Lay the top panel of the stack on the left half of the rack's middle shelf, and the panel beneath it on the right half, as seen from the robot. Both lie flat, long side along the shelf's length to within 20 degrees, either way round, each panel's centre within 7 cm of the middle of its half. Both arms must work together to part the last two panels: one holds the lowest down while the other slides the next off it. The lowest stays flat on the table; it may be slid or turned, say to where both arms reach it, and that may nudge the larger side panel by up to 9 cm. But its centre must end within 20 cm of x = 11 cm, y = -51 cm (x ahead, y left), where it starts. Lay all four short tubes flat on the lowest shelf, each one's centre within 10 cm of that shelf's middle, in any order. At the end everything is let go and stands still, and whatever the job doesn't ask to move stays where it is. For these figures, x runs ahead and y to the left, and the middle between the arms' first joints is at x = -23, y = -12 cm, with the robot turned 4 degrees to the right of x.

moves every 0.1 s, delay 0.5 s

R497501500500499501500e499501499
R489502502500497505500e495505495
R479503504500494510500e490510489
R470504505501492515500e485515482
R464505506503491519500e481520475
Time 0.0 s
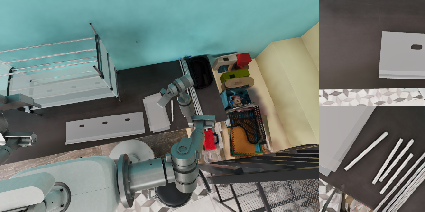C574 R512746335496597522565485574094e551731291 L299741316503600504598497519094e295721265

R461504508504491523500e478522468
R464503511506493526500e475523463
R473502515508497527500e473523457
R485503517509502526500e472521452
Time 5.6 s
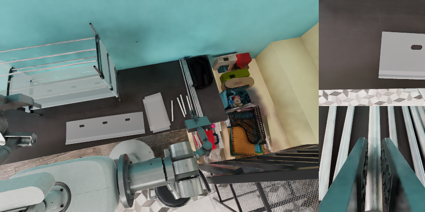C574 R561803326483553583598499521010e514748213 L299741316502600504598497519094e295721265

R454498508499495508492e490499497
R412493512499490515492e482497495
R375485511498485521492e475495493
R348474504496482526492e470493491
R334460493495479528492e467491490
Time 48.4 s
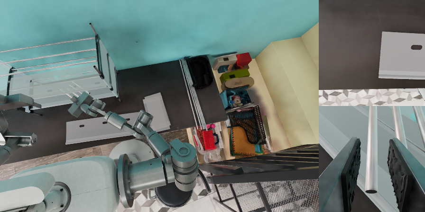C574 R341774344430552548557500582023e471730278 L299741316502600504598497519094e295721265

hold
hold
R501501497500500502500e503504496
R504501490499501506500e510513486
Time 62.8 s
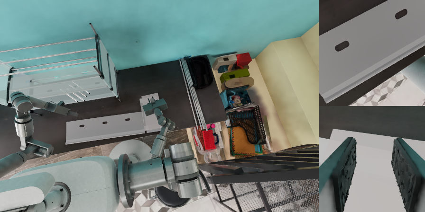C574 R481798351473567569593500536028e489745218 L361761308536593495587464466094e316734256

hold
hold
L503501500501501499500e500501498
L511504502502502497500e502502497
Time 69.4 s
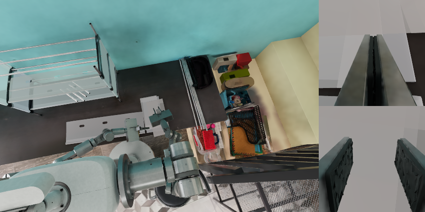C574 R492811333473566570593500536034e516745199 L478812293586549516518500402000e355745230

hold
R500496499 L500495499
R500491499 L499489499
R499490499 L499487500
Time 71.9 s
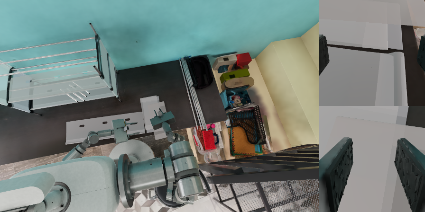C574 R495800327473566570593499537034e517742193 L454801292587543523528493404070e344752208

L468494490502498501500e490496480
L488498496e496498492
L497500499
hold
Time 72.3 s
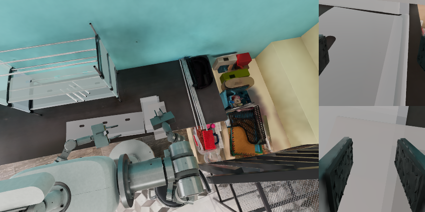C574 R495801327473566570593499537034e517742193 L420797287586539534538497408070e333752186

hold
hold
R499501498500501501500e499499498
R495501494500505504500e496496492
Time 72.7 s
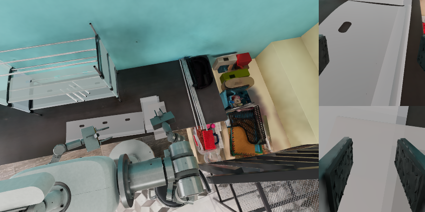C574 R495801327473566570593499537034e517742193 L408795284584539537541500409070e329751178

R491501489500509508500e493491484
R487501483500513511500e490486476
R485501477500518514500e487481470
R485500472500521517500e485477466
R486497468500523519500e483473464
R488494465501525519500e482469464
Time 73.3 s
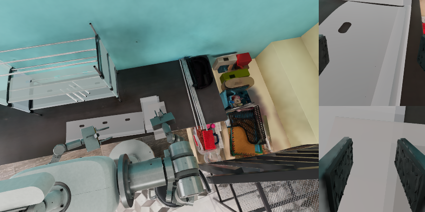C574 R495801326474565571595503531034e516740190 L408795284584539537541500409070e329751178

R492492462501526519500e482466465
R495490460501526519500e482465467
R499488460502525518500e483464470
R502487462502523516500e485466475
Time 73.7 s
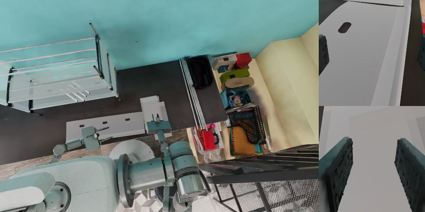C574 R489800316481560578597525504034e511732178 L408795284584539537541500409070e329751178

R504488465502522514500e486469479
R503489470502518511500e488474484
R503491477501513508500e491480489
R502494487501507504500e495488494
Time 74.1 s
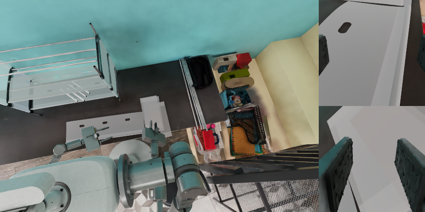C574 R487796301496554584580552470034e503719164 L408795284584539537541500409070e329751178

R500498495501503502500e498496498
hold
hold
hold
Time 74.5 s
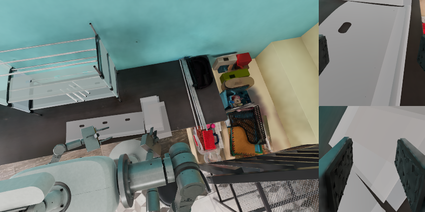C574 R489791288510552585557567452034e498707156 L408795284584539537541500409070e329751178

hold
R499500499500501501500e499500500
R496503498502505505500e501503502
R493507496505509510500e505509504
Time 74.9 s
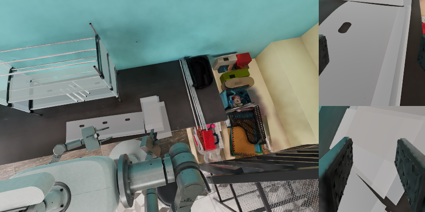C574 R489790285513551585553569450034e497705155 L408795284584539537541500409070e329751178

R492511492506512513500e509512505
R492513489507514515500e511516507
R494514484508516516500e513518509
R498515481509516515500e514519510
R502514478510515514500e514520511
R507512477510514512500e514518511
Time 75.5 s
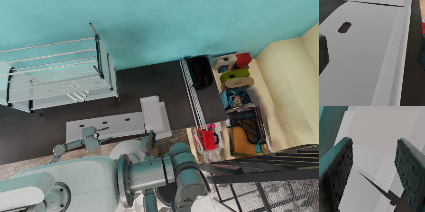C574 R487793282517549586537577449034e499708156 L408795284584539537541500409070e329751178

R510510477509512509500e512517511
R511507480508510507500e511514510
R510504485507507505500e508511508
R507502492505504502500e505506505
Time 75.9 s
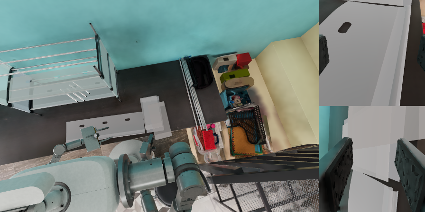C574 R485799275525543587509588453034e503714159 L408795284584539537541500409070e329751178

R503501497e502503502
hold
hold
hold
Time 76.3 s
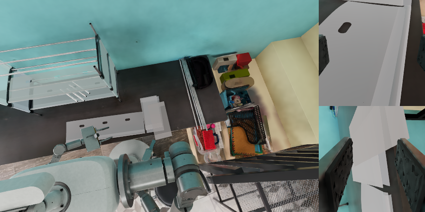C574 R489802267534536587489593465034e508720163 L408795284584539537541500409070e329751178

hold
R500506500503500499500
R500511501507500497500
R500513503509500496500
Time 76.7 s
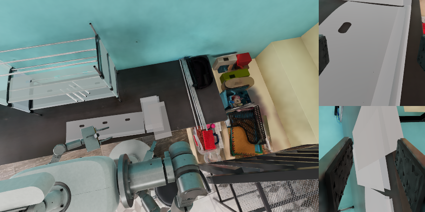C574 R490802265536534587488594469034e509722165 L408795284584539537541500409070e329751178

R499509503507500497500
R499508504507500497500
R500511504509500496500
R501512506510500495500
R500508505506500497500
R501503509504500498500
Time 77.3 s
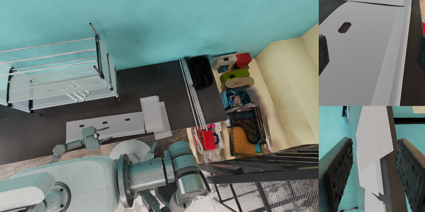C574 R491807265537524590491597477034e507729172 L408795284584539537541500409070e329751178

R504501512504500499500
R505501514505500498500
R505501514505500498500
R505501514504500498500
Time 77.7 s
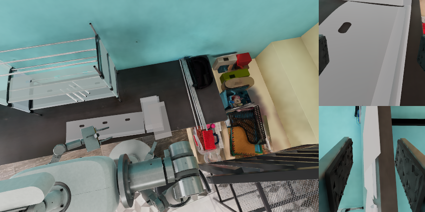C574 R491812266538512592496599489034e501737184 L408795284584539537541500409070e329751178

R505501513504500498500
R504501511504500499500
R502500507502500499467
R501500502500500500467
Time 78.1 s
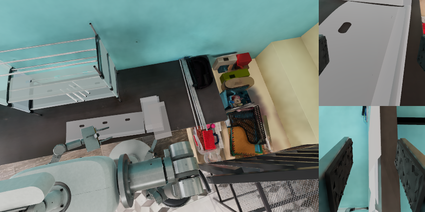C574 R492812271537505593498600496034e499740193 L408795284584539537541500409070e329751178

R500500500500500500485
hold
hold
hold
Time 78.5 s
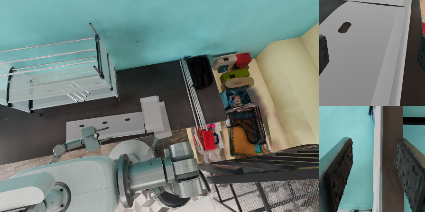C574 R493813275537499593500600501025e497743201 L408795284584539537541500409070e329751178

R501494500
R500488500
R500486498
R501486498
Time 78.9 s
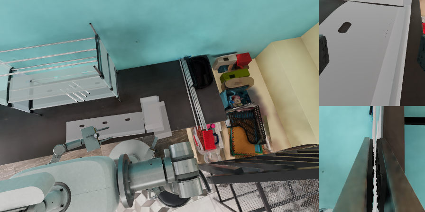C574 R493813276537499593501600501002e497743200 L408795284584539537541500409070e329751178

R501487499
R500487499
R500486499e514497487
R500489499e512498491
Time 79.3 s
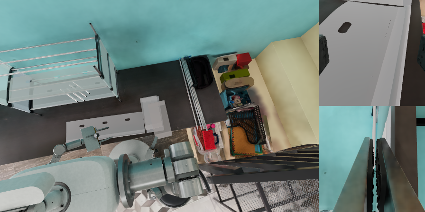C574 R494809277538498592500600502002e499742196 L408795284584539537541500409070e329751178

R500496499
hold
hold
hold
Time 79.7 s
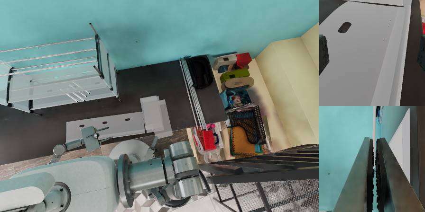C574 R494803276538498592501600502002e504740190 L408795284584539537541500409070e329751178

R498499501e501499498
R493495503500497502500e505497493
R485490506500493503500e511494487
R478484506500489504500e516492482
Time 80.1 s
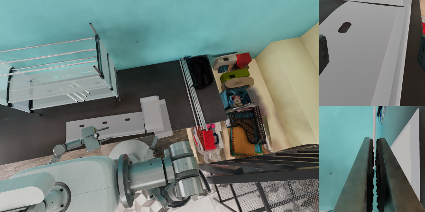C574 R494801276538498593500600502002e507739187 L408795284584539537541500409070e329751178

R472477506501487504500e519489478
R467469504501485503500e522486476
R462460502501483502500e525483473
R460453498502481501500e526479472
R460447494503481500500e526478473
R462444491503482498500e526476474
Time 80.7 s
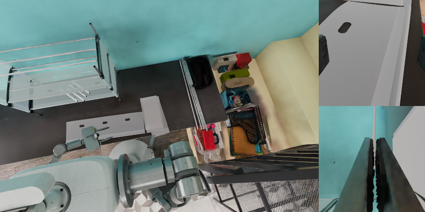C574 R487796279527499596495600502001e512737182 L408795284584539537541500409070e329751178

R465443488504483497500e525476476
R468445485504484496500e523476479
R473450485503486496500e521478482
R480458487503489496500e517481486
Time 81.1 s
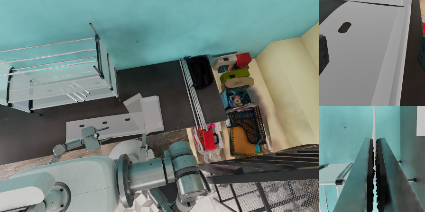C574 R470777280502497600492600503001e521730171 L408795284584539537541500409070e329751178

R486469489503492497500e512486490
R492482493501496498500e507491494
R497494497e502497498
hold
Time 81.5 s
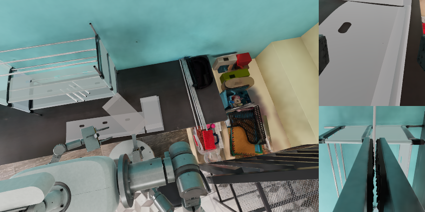C574 R456754275477492597495600507001e531720162 L408795284584539537541500409070e329751178

hold
hold
hold
R496500503501499500500e500504503
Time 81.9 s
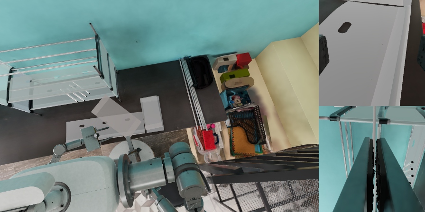C574 R451742271468490594498600510001e536715158 L408795284584539537541500409070e329751178

R485500511501496502500e497513510
R471499521501492504500e494523519
R459497530501489505500e490533529
R450494537502487505500e487539539
R444491543502486504500e484543548
R442488546502485503500e482543555
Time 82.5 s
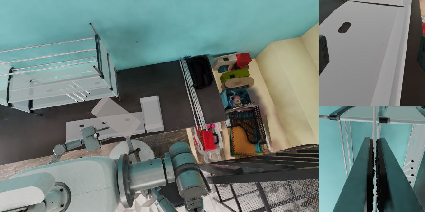C574 R449743272466490594498600509001e535716160 L408795284584539537541500409070e329751178

R443485547502486502500e481540561
R448483547502488499500e480535564
R453482546501489498500e480529565
R460481544500491498500e481523562
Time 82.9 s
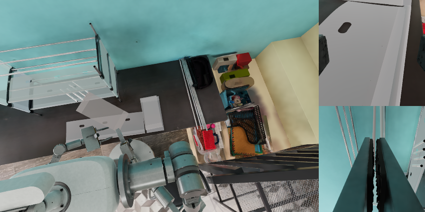C574 R431742285452487587489599509001e531729172 L408795284584539537541500409070e329751178

R468481540500494497500e483517557
R476482533501496497500e485511548
R483486524e489506536
R491491515500499499500e494503522
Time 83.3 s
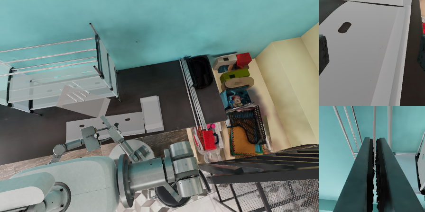C574 R408737304436485575486599507001e523745197 L408795284584539537541500409070e329751178

R497496507e499501510
hold
hold
hold
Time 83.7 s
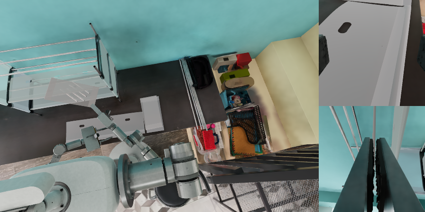C574 R395729318429487569489599507001e517752218 L408795284584539537541500409070e329751178

hold
R495502502499499500500e497500505
R479504508498498501500e487501517
R459507515497496501500e474500533
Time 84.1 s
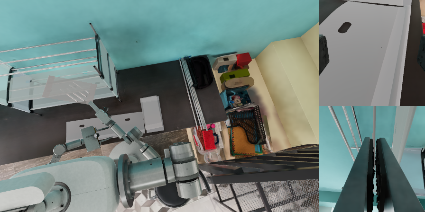C574 R394728321429488569490599506001e515752223 L408795284584539537541500409070e329751178

R441506520498494500500e463498547
R430503522498492499500e456492556
R423500522499492498500e451485561
R422497522499492497500e449478561
R427494520501493495500e451472558
R436492518501494496500e456469550
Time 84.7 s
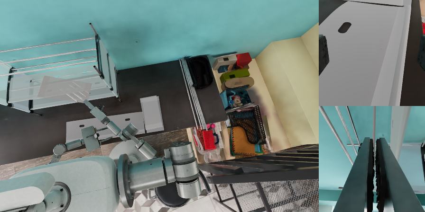C574 R382731325426490566489599502001e508752232 L408795284584539537541500409070e329751178

R449492515503496495500e463470540
R463492512502497496500e472475529
R478493507502498497500e483484517
R492496503e493493506
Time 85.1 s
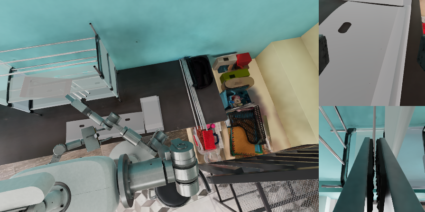C574 R350733334418495558493600498001e488746256 L408795284584539537541500409070e329751178

R499499501
hold
hold
hold
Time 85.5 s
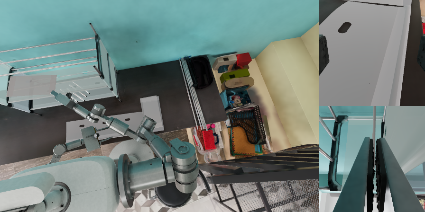C574 R331730339415499553499600499001e474735271 L408795284584539537541500409070e329751178

R500503500499500497500
R499507499497500495500
R499502500498500497514
R500497500500500499512
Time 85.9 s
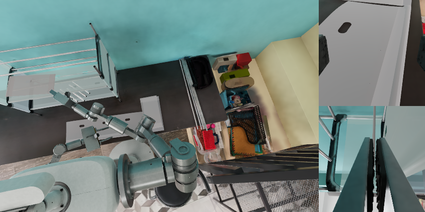C574 R330730340415500552500600500001e473734273 L408795284584539537541500409070e329751178

R501497500497500494507
R501499500493500489500
R501497500492500488500
R501497499492500488500
R500497499493500488505
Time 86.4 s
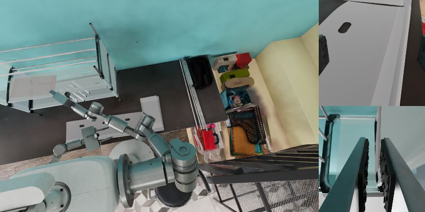C574 R330731340415505552504600497011e473733276 L408795284584539537541500409070e329751178

R500497499493500488505
R505497497496500493500
R508497495
R509501495
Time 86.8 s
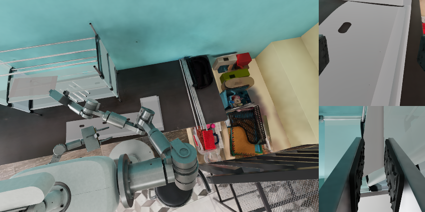C574 R331731340417523551519597487015e473728284 L408795284584539537541500409070e329751178

R509501495
R508500495
R508500496
R507501497
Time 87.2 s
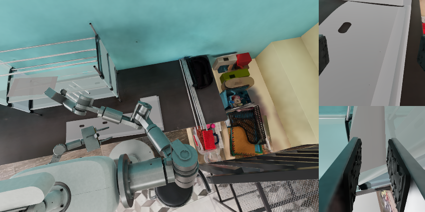C574 R331729339421536549531593482020e470721290 L408795284584539537541500409070e329751178

R506501498
R505500497
R505500497
R505500498
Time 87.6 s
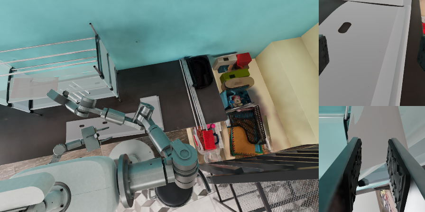C574 R335730336421537549532593482020e473724289 L408795284584539537541500409070e329751178

R504500499
R503500499
R505495498
R506490496
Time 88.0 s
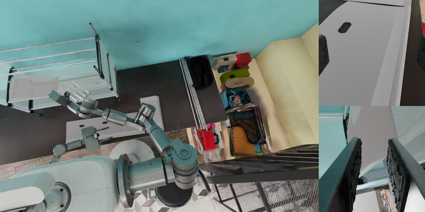C574 R337730335421537549532593482020e475726289 L408795284584539537541500409070e329751178

R505491497
R502496499e502497506
Re501497506
hold
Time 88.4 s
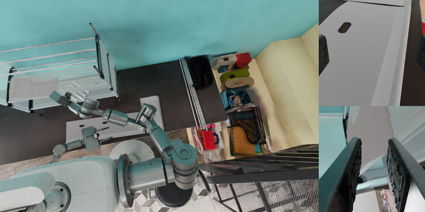C574 R339729334421537549532593482020e476726289 L408795284584539537541500409070e329751178

hold
hold
R501500499e500501499
R504500497498500500500e500505493
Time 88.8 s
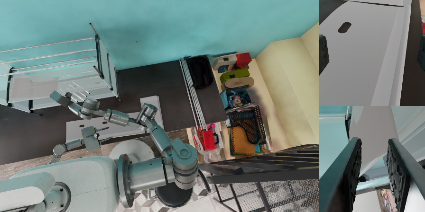C574 R340727333421537549531593481020e477727289 L408795284584539537541500409070e329751178

R509501494496500500500e501511484
R515501492494500500500e501517475
R522503493493500500500e502520467
R528506495492500500500e503522461
R536511498491501500500e504522456
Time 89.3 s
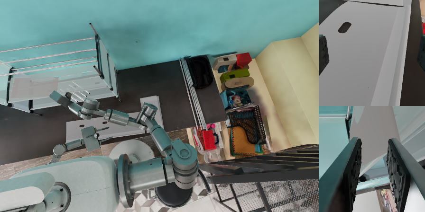C574 R341727333421537549531593481020e477727289 L408795284584539537541500409070e329751178

R544515501491501500500e505521451
R551522502491501500500e505519448
R558529503491502499500e506516447
R564535501492503498500e506512448
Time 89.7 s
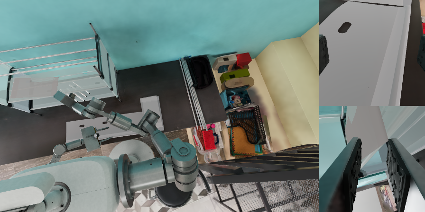C574 R348727331421541546532591474020e478733278 L408795284584539537541500409070e329751178

R567540499493503497500e507509449
R567543495493503496500e507506452
R564542491494503496500e507503457
R559538488495502496500e506501462
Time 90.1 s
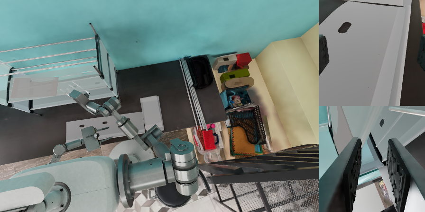C574 R367734332422547541533587464020e480741258 L408795284584539537541500409070e329751178

R550532488496502496500e505500470
R537525490497502497500e504499478
R522515493e502499487
R509506497e501500495
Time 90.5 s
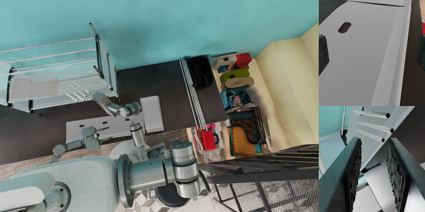C574 R398753331427555539537581454020e483745237 L408795284584539537541500409070e329751178

R502501499
hold
hold
hold
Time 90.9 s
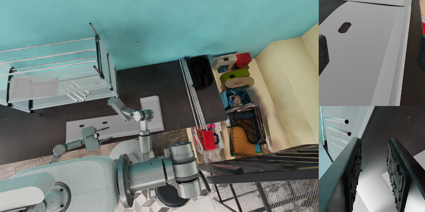C574 R413763327430560539539578450020e485745227 L408795284584539537541500409070e329751178

R504501503500500499500e499500503
R513505512501500497500e498500508
R525510524503501495500e496499513
R537514534503502494500e495498517
R548518539503503492500e494498522
R557520541503503491500e493497525
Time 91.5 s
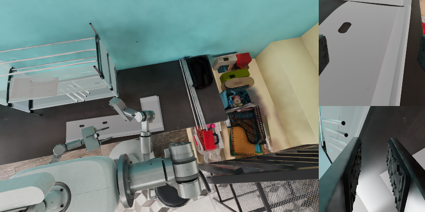C574 R415763327430560538539577450020e485745226 L408795284584539537541500409070e329751178

R561522539503502491500e493496528
R564524536502501492500e493494531
R563526529501500493500e493493533
R559526523500500494500e494492533
